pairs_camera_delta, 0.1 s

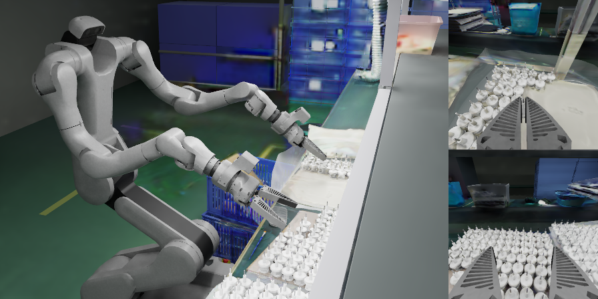R 181 184 1438, 84 52 -15, -36 33 -87, 119. L 388 28 2005, 77 63 12, -13 34 -93, 8. Base. Camera 808, 0 -94 -34

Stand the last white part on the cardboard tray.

R: position x=+0 y=+0 z=+0 rotation rx=+0.0 ry=+0.0 rz=-0.1 | L: position x=-16 y=+1 z=-48 rotation rx=+0.0 ry=+3.1 rz=+1.2 grip=-4 | base forward=+0 left=+0 turn_left=+0.0
